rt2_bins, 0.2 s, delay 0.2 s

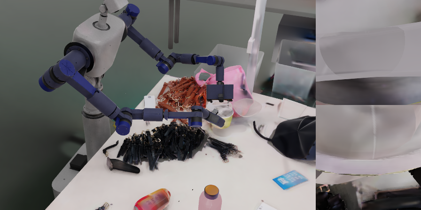R 660 59 111, 25 68 -69, 94 -35 0, 82. L 659 163 118, 18 -45 -87, -93 -37 0, 82. Camera 903 -1535 1301, -28 77 -56, 94 34 0

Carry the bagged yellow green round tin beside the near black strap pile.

0 124 95 131 127 128 133 1 121 95 131 119 125 134 0
